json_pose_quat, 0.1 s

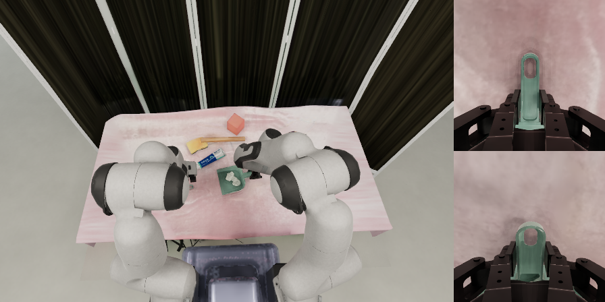R 478 -97 41, -4 20 -98, -98 -20 0, 28. L 419 240 30, 1 0 -100, -99 -12 -1, 19. Camera -99 28 1200, 52 0 -85, -1 -100 0
{"right": {"position": [0.478, -0.097, 0.041], "rotation": [0.065, -0.770, 0.630, 0.078], "gripper": 0.028}, "left": {"position": [0.419, 0.240, 0.030], "rotation": [0.003, -0.749, 0.663, -0.005], "gripper": 0.019}}

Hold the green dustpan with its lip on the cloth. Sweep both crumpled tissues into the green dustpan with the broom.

{"right": {"position": [0.477, -0.097, 0.041], "rotation": [0.065, -0.770, 0.630, 0.077], "gripper": 0.018}, "left": {"position": [0.417, 0.242, 0.023], "rotation": [-0.002, -0.748, 0.664, -0.001], "gripper": 0.009}}
